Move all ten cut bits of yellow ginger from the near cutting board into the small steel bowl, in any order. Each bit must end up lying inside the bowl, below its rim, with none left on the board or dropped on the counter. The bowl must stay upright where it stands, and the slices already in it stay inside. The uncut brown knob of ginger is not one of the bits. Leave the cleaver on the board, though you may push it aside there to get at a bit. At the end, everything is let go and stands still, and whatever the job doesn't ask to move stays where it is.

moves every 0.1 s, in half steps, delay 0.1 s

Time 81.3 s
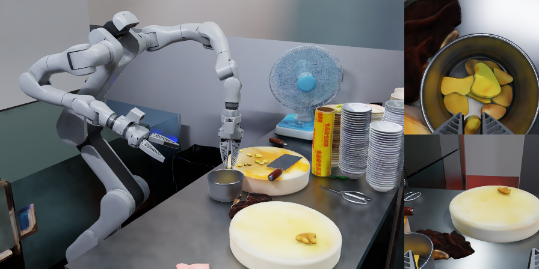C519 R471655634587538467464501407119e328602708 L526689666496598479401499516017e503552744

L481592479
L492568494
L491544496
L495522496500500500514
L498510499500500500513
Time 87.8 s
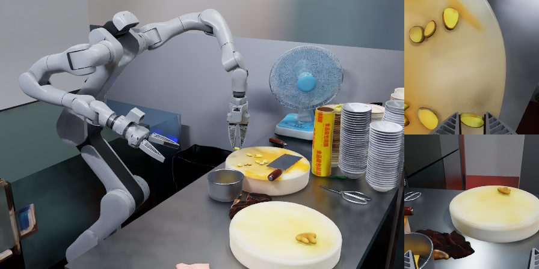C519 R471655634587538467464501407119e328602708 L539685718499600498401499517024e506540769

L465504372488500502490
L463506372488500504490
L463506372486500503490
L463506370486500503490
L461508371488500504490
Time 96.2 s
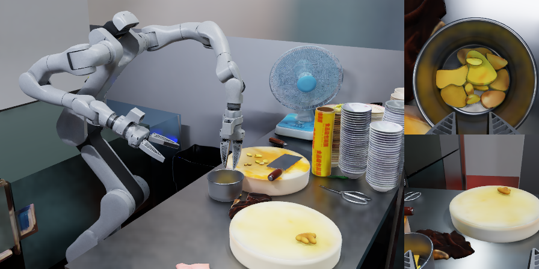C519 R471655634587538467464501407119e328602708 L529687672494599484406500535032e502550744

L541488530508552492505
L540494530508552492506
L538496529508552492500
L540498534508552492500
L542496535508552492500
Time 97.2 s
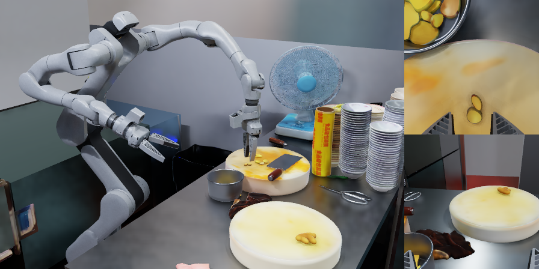C519 R471655634587538467464501407119e328602708 L551686694499600501461499592039e503552745

L507502509
L503500503
hold
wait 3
L516500509
L531498515
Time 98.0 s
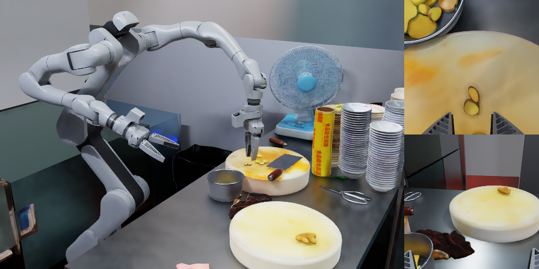C519 R471655634587538467464501407119e328602708 L553686696499600500461499592039e504554745

L552496522500500500507
L565494527500500500507
L551498519500500500505
L530502511
L510502502
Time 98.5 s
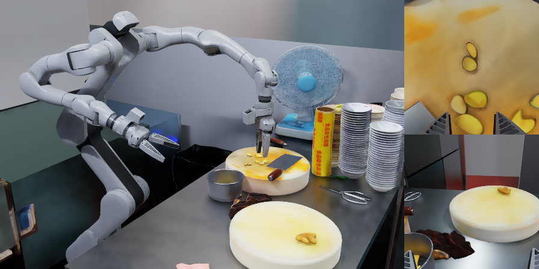C519 R471655634587538467464501407119e328602708 L565685702499600501461499592045e504562744

hold
hold
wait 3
L486502492500502500500
L475504487500504500500
L460502481500514500493
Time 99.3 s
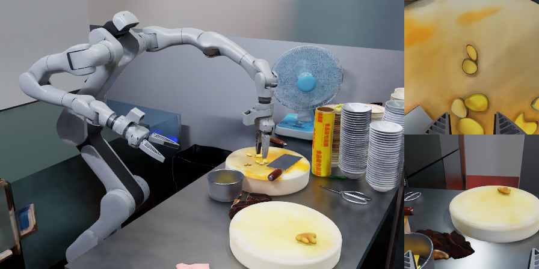C519 R471655634587538467464501407119e328602708 L563686701499600501462499593046e504563743

L445504475499524497493
L449506477499522497500
L462506482500516500500
L482510490500508500500
L491512496
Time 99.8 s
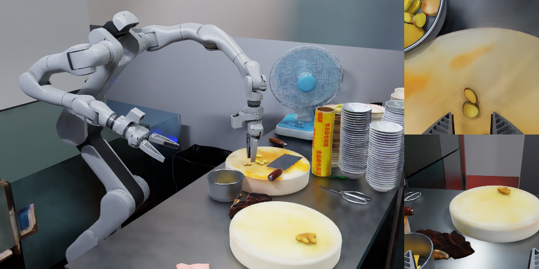C519 R471655634587538467464501407119e328602708 L552689696499600501477499597039e504556744

L497510501
L499506502
hold
L504500502
L504500502
L504500502
L503500503
hold
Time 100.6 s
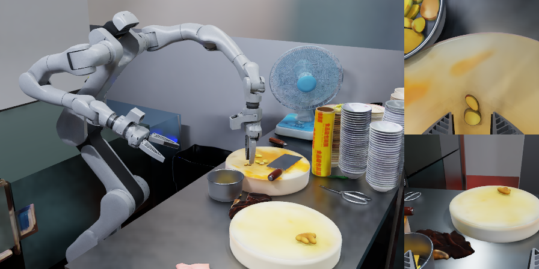C519 R471655634587538467464501407119e328602708 L551690695499600501478499598039e504556744

hold
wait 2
L500506500
L501512498
L500514500
L500514500
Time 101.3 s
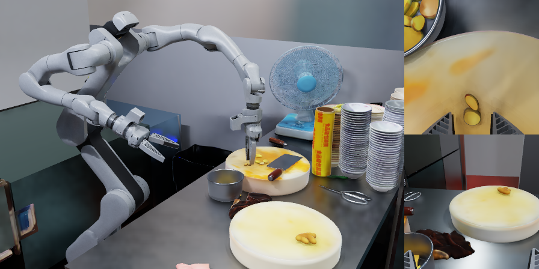C519 R471655634587538467464501407119e328602708 L551691695499600500478499598039e504557743

L500514500
L500514500
L498510499
L497506501500500500461
L498504499500500500461
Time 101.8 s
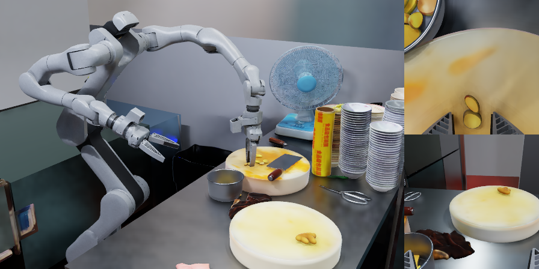C519 R471655634587538467464501407119e328602708 L551694695499600500478499597028e504559743

L498502499502500501483
L500500500500500500490
L496502498500502500490
L498500499500500500490
hold
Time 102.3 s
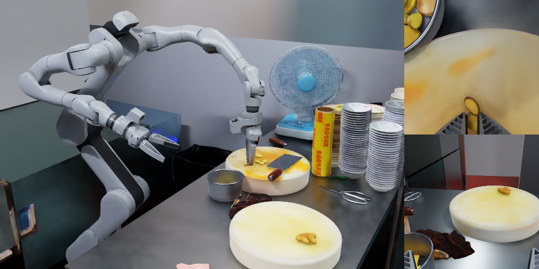C519 R471655634587538467464501407119e328602708 L551694695499600501478499598011e503559743

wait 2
L496482494
L490466487
L476452459497488501490
L463450439497476503490
L462468441496464505490
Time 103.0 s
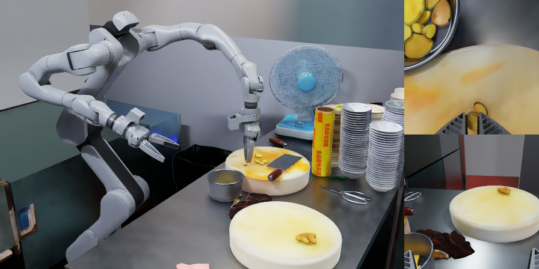C519 R471655634587538467464501407119e328602708 L547688690498600500472500596011e502555742

L465488449493454506490
L470498457493450506490
L473498461494450504490
L476498464494452504490
L476498464493452506490
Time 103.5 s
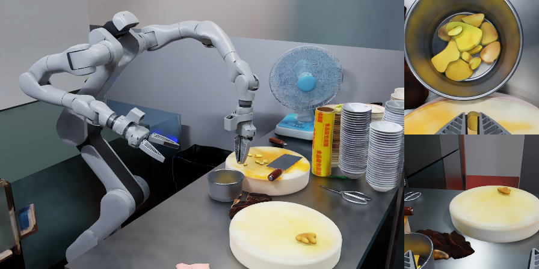C519 R471655634587538467464501407119e328602708 L539685677494600492435502576011e501551740

L476500464493450506490
L473504465495450507490
L469510465495452507490
L469514461495452507490
L466542462497454507490
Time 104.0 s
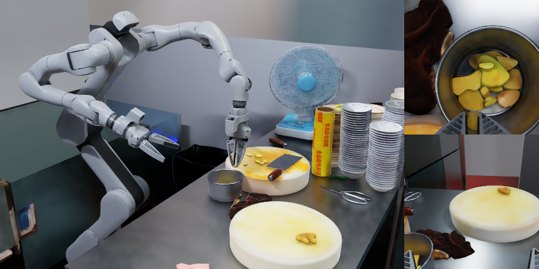C519 R471655634587538467464501407119e328602708 L532684666494598483408502539011e500551739

L468568463495458507490
L474586478498478506490
L483590493501494503490
L492566494
L493542495
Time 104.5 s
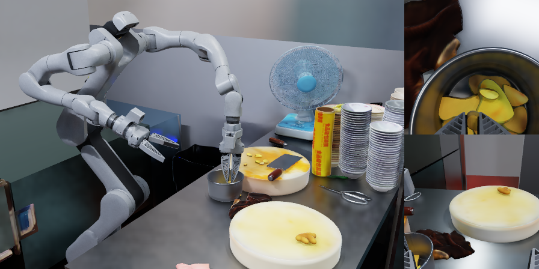C519 R471655634587538467464501407119e328602708 L527700659495598479401499517011e499563735

L500520496500500500515
L501508498500500500515
L501502498498500499513
hold
hold
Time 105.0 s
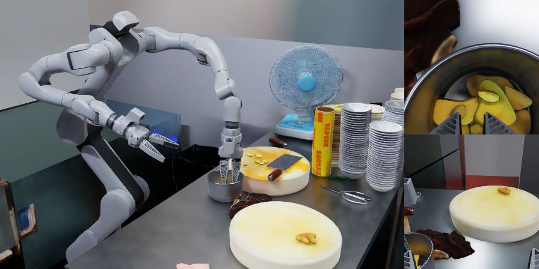C519 R471655634587538467464501407119e328602708 L527704659495598480401499517024e499567733

L500500496
hold
hold
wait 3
L501482503
L501464503
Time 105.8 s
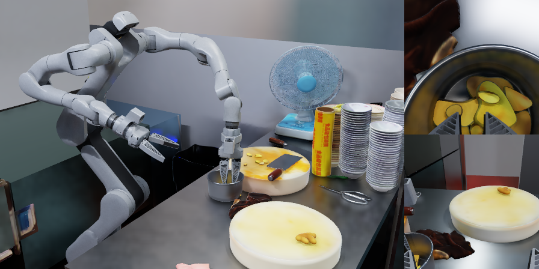C519 R471655634587538467464501407119e328602708 L527704658495598479401499517024e499566734

L512426514503500499500
L520398526
L544418560512500498518
L564452592519498495517
L578482604523496492520
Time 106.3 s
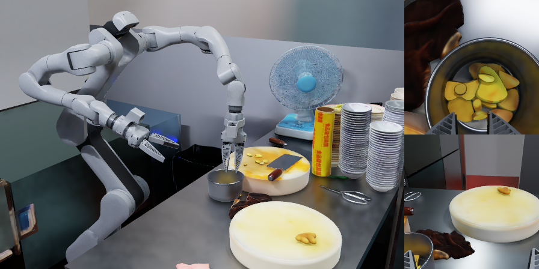C519 R471655634587538467464501407119e328602708 L531688667495599484402498518035e501555739

L577498606525498493513
L569504594519498495507
L556502578510498498500
L540498554
L527498535
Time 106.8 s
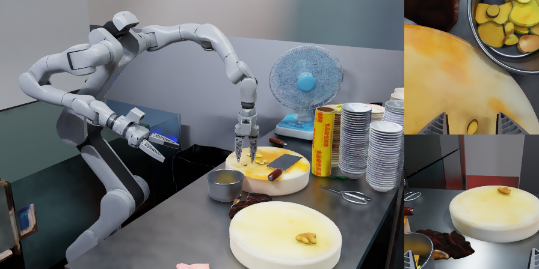C519 R471655634587538467464501407119e328602708 L547689690498600499401499515051e501553740

L513498516
L506498507
L503496503
L503496503
L503496503
L501498503
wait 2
L497502501503512499490
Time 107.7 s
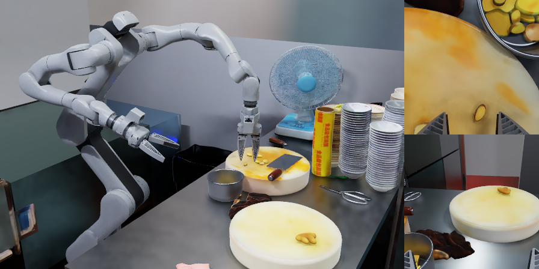C519 R471655634587538467464501407119e328602708 L549688693499600499401499515051e502553742

L492506499502522501490
L486508492499530502487
L489508495498532499492
L491510496500532500492
L493510495500532500500
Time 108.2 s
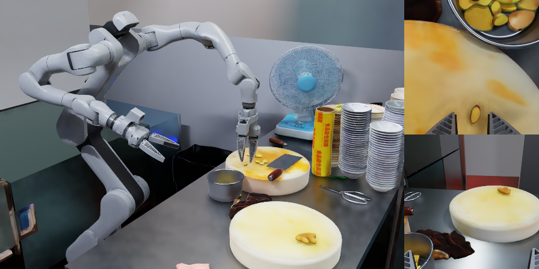C519 R471655634587538467464501407119e328602708 L548690694499600500407499537031e502552743

L493508495499520502500
L493508497499506502500
L498510499
L500514500
L500514500500502500500
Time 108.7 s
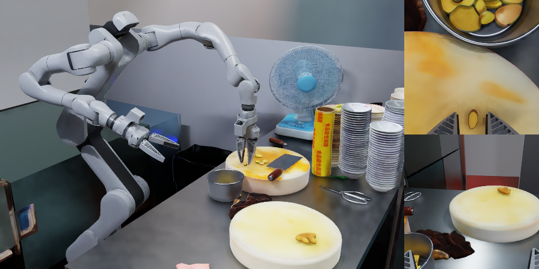C519 R471655634587538467464501407119e328602708 L547692693499600500412499548028e502553742

L501512498
L499508497500500500472
L498506499500500500472
L500504500500500500492
L500504500500500500492
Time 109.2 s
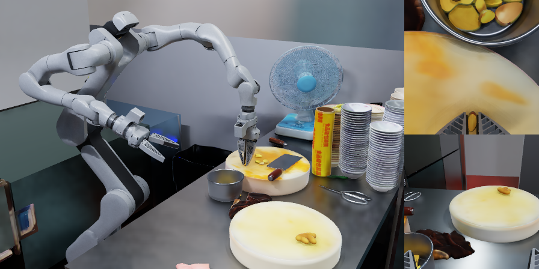C519 R471655634587538467464501407119e328602708 L547693693499600501413499549009e502553742

L498504499500500500492
L498504499
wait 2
L496488494
L491474490
L468454463497496501492
L447444439495492502492
L434462420488480504492
L426484413482468506492
L421504415482466508492
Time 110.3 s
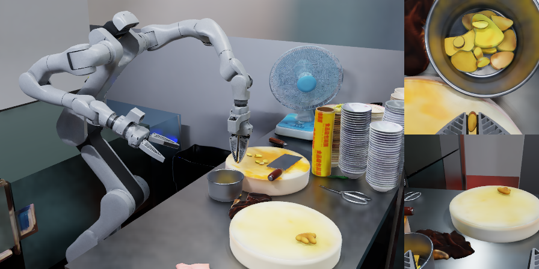C519 R471655634587538467464501407119e328602708 L535684678497600493408500539009e500549741

L417514418481466509492
L433550442488476508492
L452584465496484505492
L467588480498492504492
L477578493
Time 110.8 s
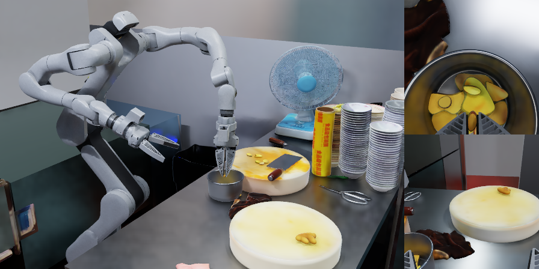C519 R471655634587538467464501407119e328602708 L521694661496598480402500518009e501557739

L491552496
L493532497
L497514497500500500514
L498504499500500500514
L501500498500500500512
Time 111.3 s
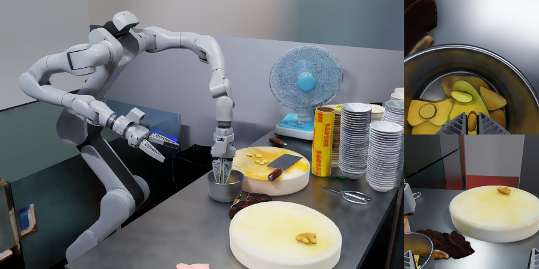C519 R471655634587538467464501407119e328602708 L519704660495598480402499518015e501564736

hold
hold
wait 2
L499480502
L501462503
L514420514
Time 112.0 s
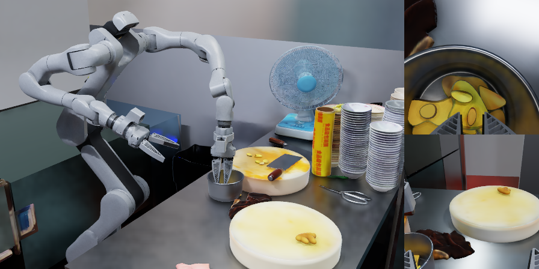C519 R471655634587538467464501407119e328602708 L519702660495598480402499518021e501563737

L521390526
L553414559502510496507
L575454590504522495507
L578480593507534494516
L569488579507544494513
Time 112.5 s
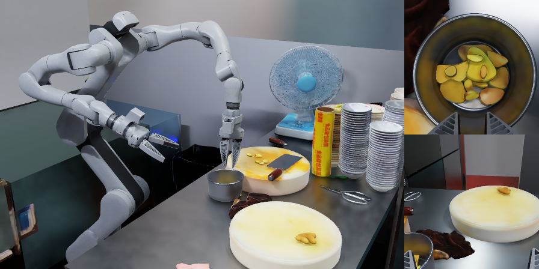C519 R471655634587538467464501407119e328602708 L529687675495599484404500530029e504550747

L558494568507546494517
L556494563507546494512
L556494563507546494516
L558494563508546492512
L565496573508546492506
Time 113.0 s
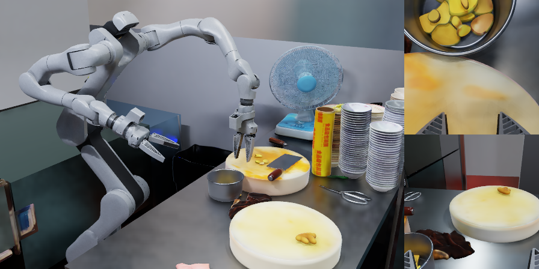C519 R471655634587538467464501407119e328602708 L544688695495600495426500567055e505548752

L570498581507546494500
L568498581504530495500
L559502577503516499500
L541502556502506501500
L527502535
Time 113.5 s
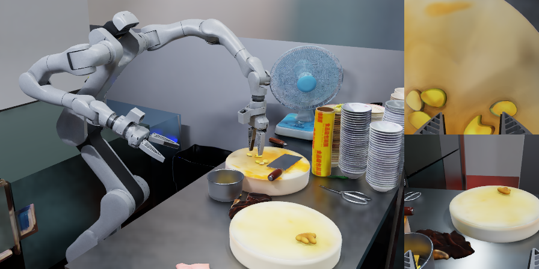C519 R471655634587538467464501407119e328602708 L560688715499600501448499585058e507551757

L513502516
L504502506
hold
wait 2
L498506504498504499500
L496514505498508499500
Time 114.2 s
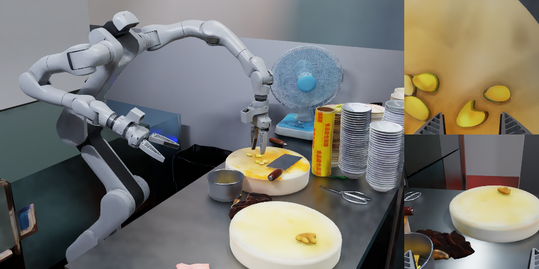C519 R471655634587538467464501407119e328602708 L563688719499600501448499586058e508553758

L495516502500510500500
L496516498500510500500
L499514497500510500500
L498512499
L499512497
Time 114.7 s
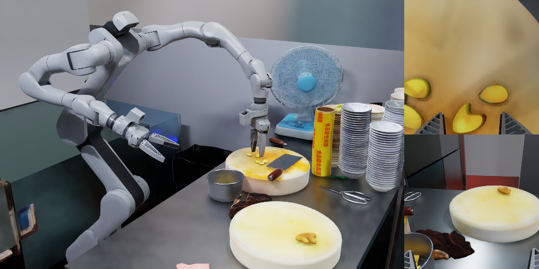C519 R471655634587538467464501407119e328602708 L562692719499600501455499589058e508555758

L501512498
L501510498
L499504497500500500460
L499502497500500500460
L501500498498500499462
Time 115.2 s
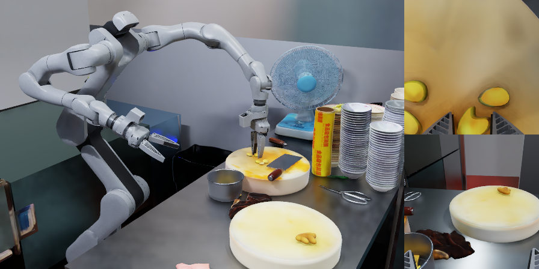C519 R471655634587538467464501407119e328602708 L562694719499600501456499590036e509556758

L501500498498500499469
L500498500500500500469
L501498498500500500469
L501498498
L501500498
hold
L497482492
L493468486
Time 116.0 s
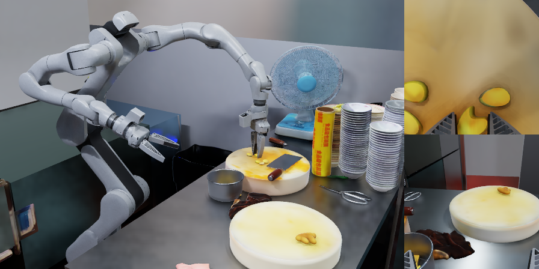C519 R471655634587538467464501407119e328602708 L562694719499600501456499590033e508555757

L473452452497494501490
L456446419497490501490
L446464401497476503490
L442486400494460504490
L447498415493454506490
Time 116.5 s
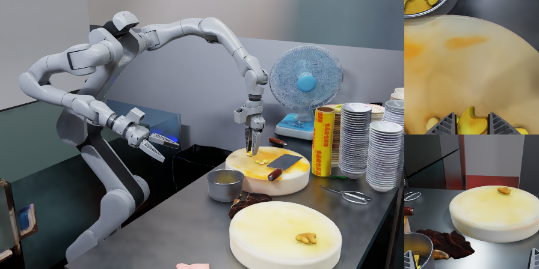C519 R471655634587538467464501407119e328602708 L552685702497600498444500583033e506549754

L454500424491454505490
L455504431493452506490
L453506437492452508490
L453506435492452508490
L452506434492452508490
